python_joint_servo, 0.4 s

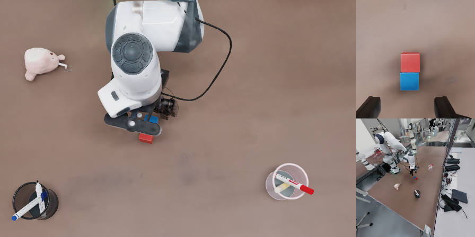R joints 2 9 -7 -133 1 142 15, 517 -47 108, -1 0 -100, -34 -94 0, 65. Camera 823 -7 1095, -27 3 -96, 12 99 0
arm.servo_j([0.034, 0.163, -0.127, -2.315, 0.017, 2.474, 0.264])
arm.gripper.move(0.065)

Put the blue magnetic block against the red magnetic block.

arm.servo_j([0.033, 0.175, -0.128, -2.307, 0.019, 2.476, 0.261])
